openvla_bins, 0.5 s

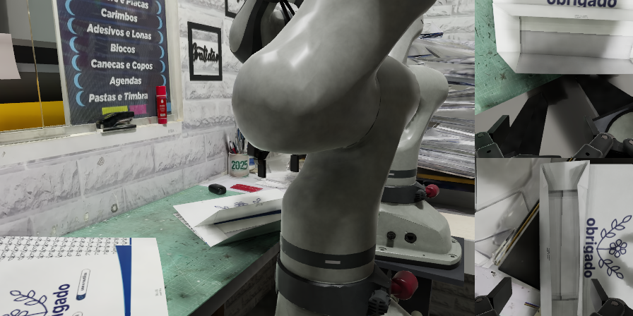R 262 -197 1344, 39 90 21, 92 -40 -2, 88. L 91 36 811, 2 99 16, 84 -10 53, 88. Camera 372, 0 -98 -20

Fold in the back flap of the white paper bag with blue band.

128 128 128 128 128 128 255 144 137 144 123 135 125 255
